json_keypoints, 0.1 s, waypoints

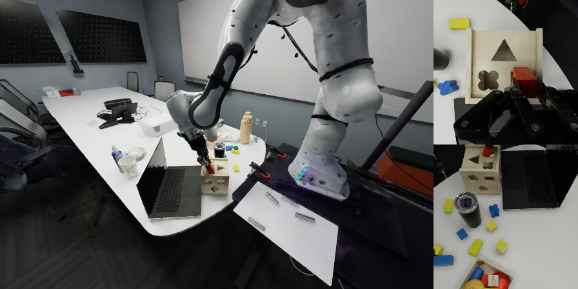R 368 246 185, -26 -24 -94, -66 75 -1, 29. Camera 5 608 628, 55 -64 -54, -75 -66 2
{"arm": {"points": [399.0, 275.1, 296.9, 384.1, 227.9, 184.8, 351.6, 264.5, 184.5]}}

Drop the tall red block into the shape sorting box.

{"arm": {"points": [405.7, 281.4, 285.6, 381.0, 245.7, 173.3, 367.6, 260.9, 173.2]}}
